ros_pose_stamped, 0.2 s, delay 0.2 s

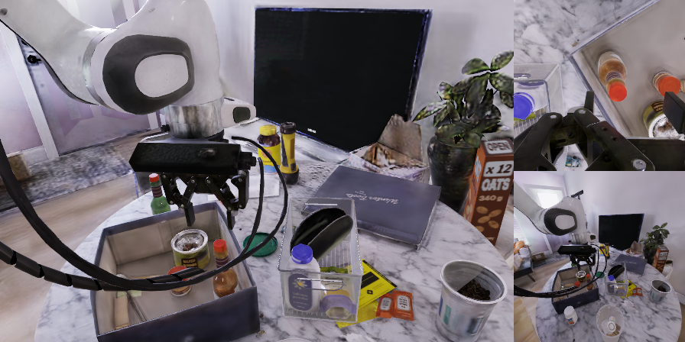R 463 -24 236, -1 -1 -100, -47 88 0, 68. Camera 148 -410 589, 67 58 -47, 63 -77 -6
pose: {position: {x: 0.4634, y: -0.0245, z: 0.2358}, orientation: {x: 0.241, y: -0.970, z: 0.004, w: 0.007}}
gripper: {position: 0.0684}

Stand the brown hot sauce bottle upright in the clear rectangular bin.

pose: {position: {x: 0.4706, y: -0.0239, z: 0.2312}, orientation: {x: 0.244, y: -0.970, z: 0.001, w: 0.000}}
gripper: {position: 0.0687}
